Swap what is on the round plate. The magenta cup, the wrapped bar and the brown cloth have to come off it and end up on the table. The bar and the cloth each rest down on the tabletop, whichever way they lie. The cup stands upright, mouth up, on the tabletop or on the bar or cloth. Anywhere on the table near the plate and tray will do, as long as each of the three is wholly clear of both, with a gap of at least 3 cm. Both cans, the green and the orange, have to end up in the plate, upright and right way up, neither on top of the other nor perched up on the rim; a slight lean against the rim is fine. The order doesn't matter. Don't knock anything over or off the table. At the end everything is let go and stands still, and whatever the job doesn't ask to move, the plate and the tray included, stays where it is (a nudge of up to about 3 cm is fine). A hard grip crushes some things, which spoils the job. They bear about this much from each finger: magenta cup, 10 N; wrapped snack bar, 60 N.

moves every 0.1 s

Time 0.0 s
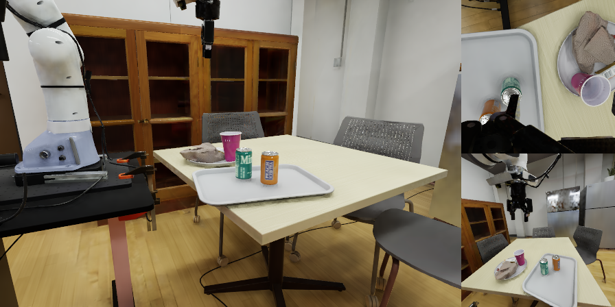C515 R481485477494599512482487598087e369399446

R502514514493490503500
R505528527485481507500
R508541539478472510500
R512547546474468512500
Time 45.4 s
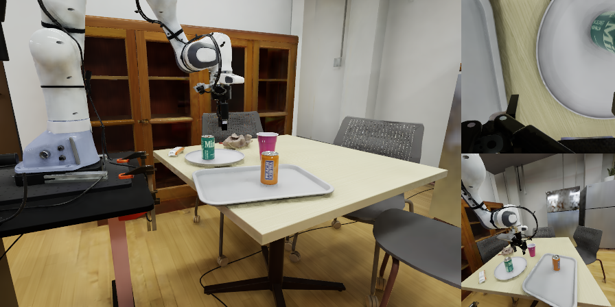C515 R495548507503600501480499598087e411408468

R545495429498490503500
R546496432498490503500
R547497433499490503500
R547498433499490503500
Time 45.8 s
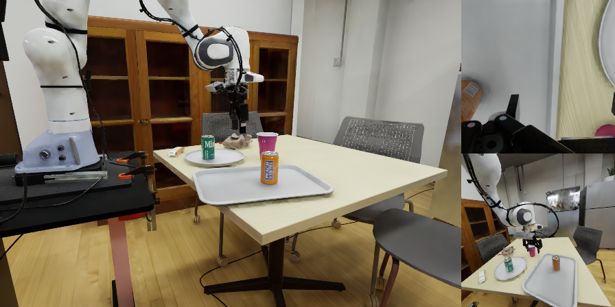C515 R508547488503600501472500596087e416410464

R548497432499490503500
R549497432499489504500
R549497433499489504500
R550497434499489504500
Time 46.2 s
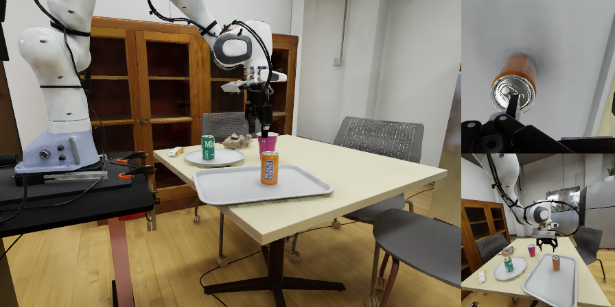C515 R526547465503600501461500592087e426415459

R535498454499493503500
R520498475499496503500
R506497493499497503500
R498495502499498503500
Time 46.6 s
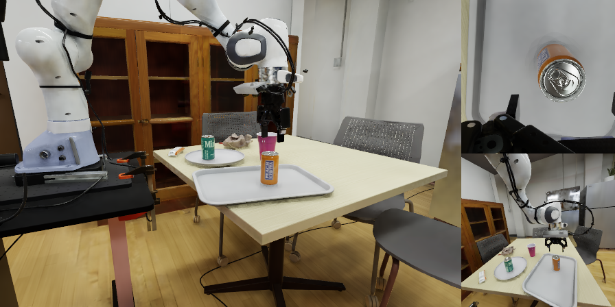C515 R534548456503600500458501591087e431420456

R495493502499499503500
R494492501499499503500
R494492499
R495494497
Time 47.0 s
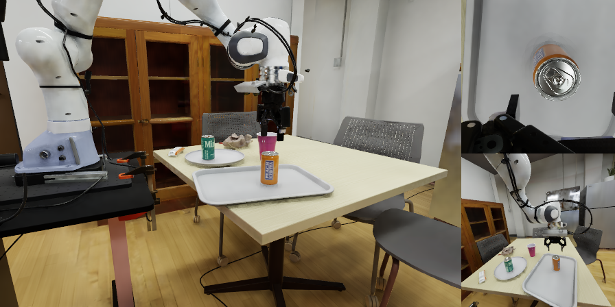C515 R534547457500600500457500590087e431420456

R496495497
R496496497
R497498498
R497499499
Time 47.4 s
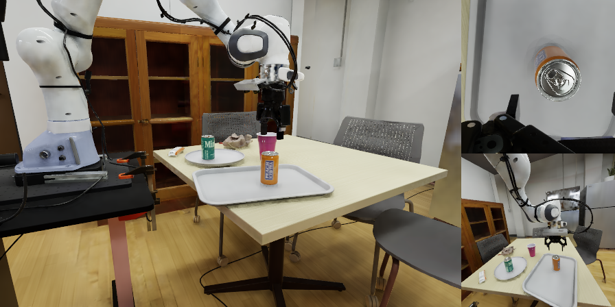C515 R533546456500600500457500590087e431420456

R497500500
R497501500
R498501500
hold
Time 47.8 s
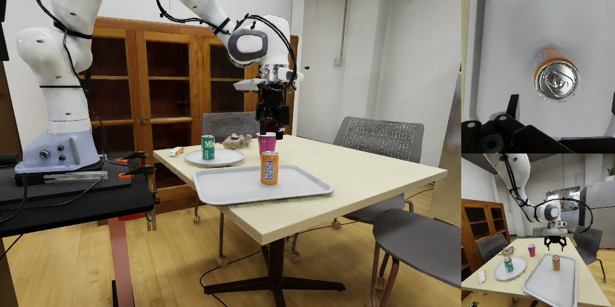C515 R533546456500600500457500590087e431419456

hold
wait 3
R501516499
R502532499
R503543499
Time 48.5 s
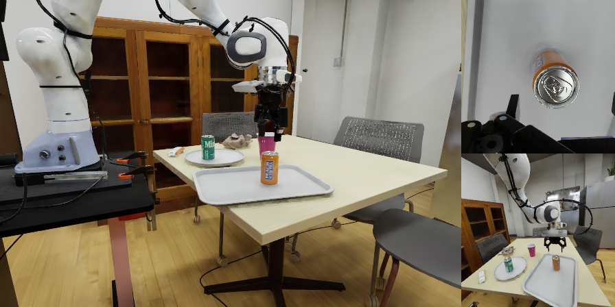C515 R531549456499600500457500590087e431420456

R506550499
R508547499
R509541500
R510529500
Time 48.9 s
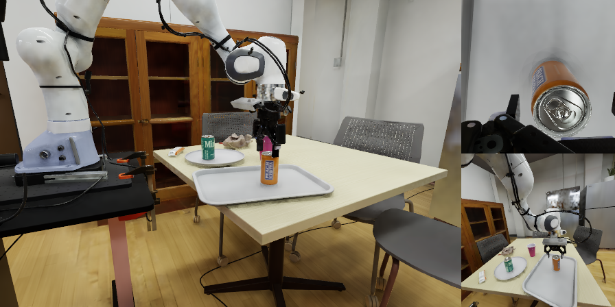C515 R530561456499600499456500590087e436424457

R511520500
R512514500
R512510500
R512509500
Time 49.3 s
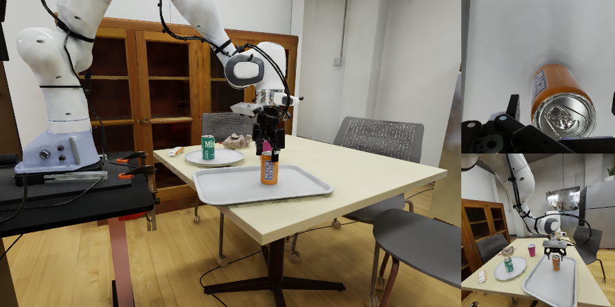C515 R530563456499600499456500590087e437426457

R512509501
R512509501
R512509500
R512509500501500499460
R512508501501500499460
R510507501501500499460
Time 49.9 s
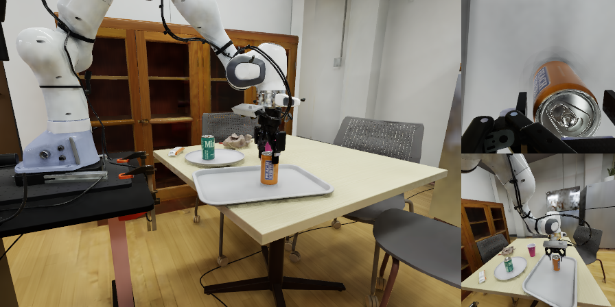C515 R532565456499600499456500590069e438427457

R507506501501501499460
R504503501501501499460
R501502501501501500460
R498489502501501500460
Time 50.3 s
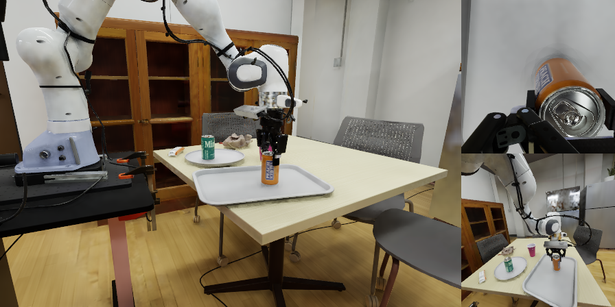C515 R533565456500600499456501590059e439428457

R496475503501501500460
R490462517
R483449531
R469450553
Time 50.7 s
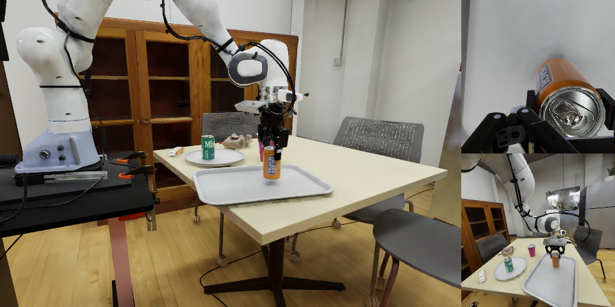C515 R534560460502600500455501590059e437426458

R456456569
R446468579500502503490
R442478580499502503490
R442485577498502502490
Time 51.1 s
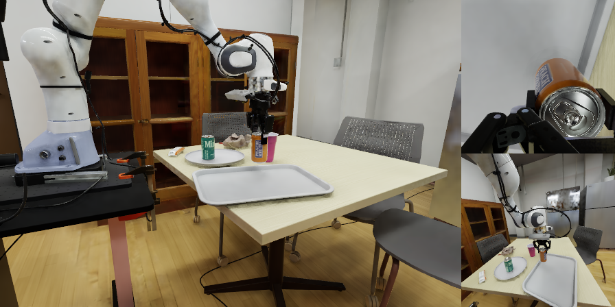C515 R524554484501600501455499589059e430419465

R445487573498502501490
R448487571498503500490
R451487570499503500490
R452487570499503499490
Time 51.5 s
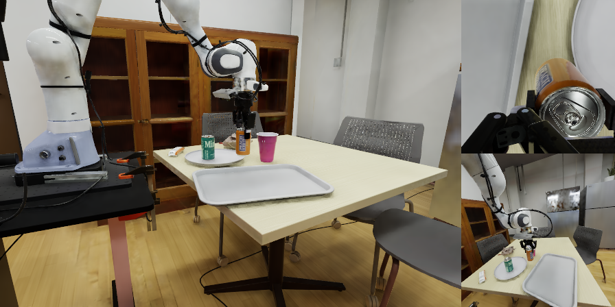C515 R513554505499600501455499589059e425417471

R454487569499503499490
R457492563498503499490
R461496557498503499490
R467504545498503499490
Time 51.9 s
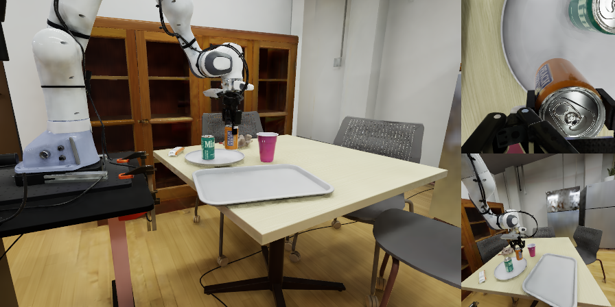C515 R501554528499600501455499589059e422417478

R474512536499503499490
R482519522499503499490
R489523513499502499490
R494521505498502499490
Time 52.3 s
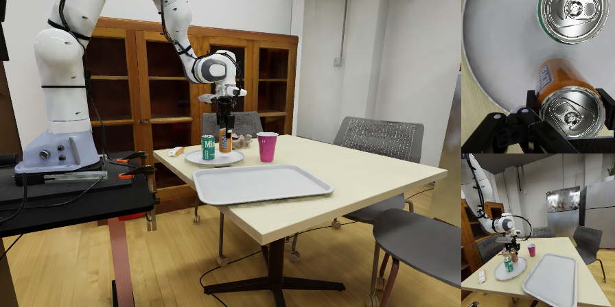C515 R494560538499600501455499589059e423419483

R497517501499502499490
R499510501499503498490
R500504501499503498490
R500500500499502498490
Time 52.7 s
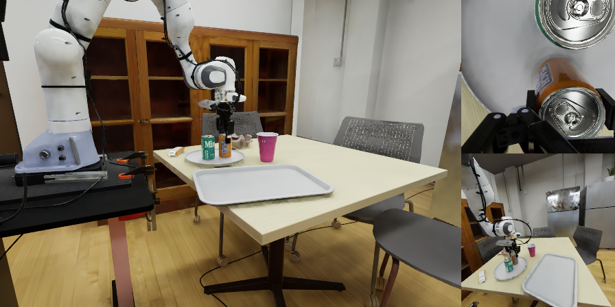C515 R494565538499600501455498589059e425422484

R499501499
hold
R498501499
R498501499
R498501499
R498501499
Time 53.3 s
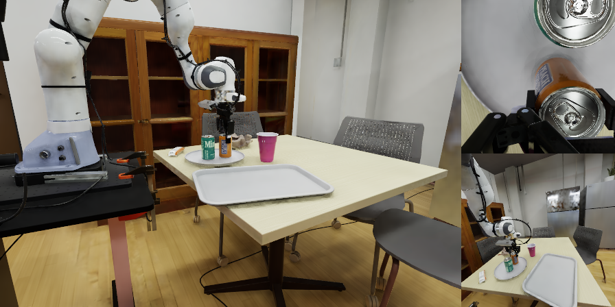C515 R494565539500600501455499590059e425422485

R498501498
R498501498
R498501498
R498501498
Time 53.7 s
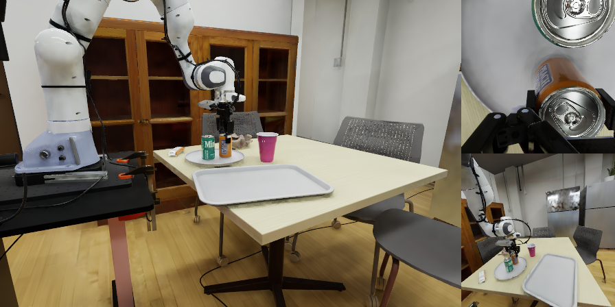C515 R494565539500600500456500590059e425422485

R498501498
R498501498
R498501498
R499500498499500501528
R499499499499500501528
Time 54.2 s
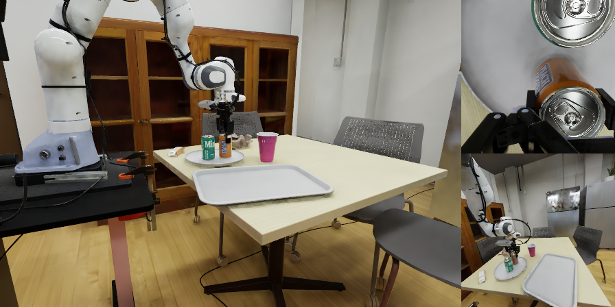C515 R494565539501600500456500590059e425422485

R499499499499500501528
R500498500500500501521
R501480500500500500512
R501463501
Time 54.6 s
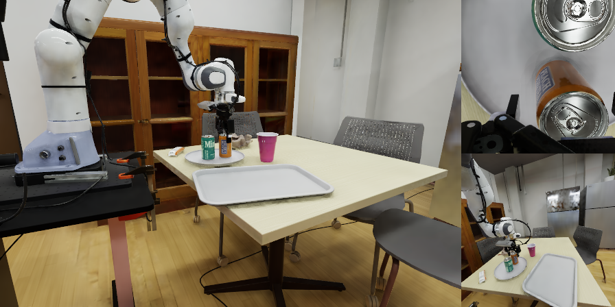C515 R494566539500600500457500590087e425422485

R501447500
R498436499
R489429494
R481427490
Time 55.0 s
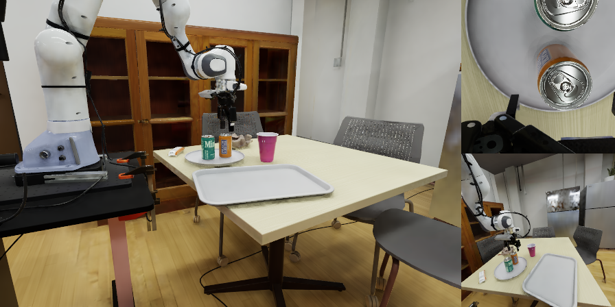C515 R496552539503600500457501590087e419416481

R473426486499500503500
R466425482500500504500
R469443485500500504500
R474462489501499503500
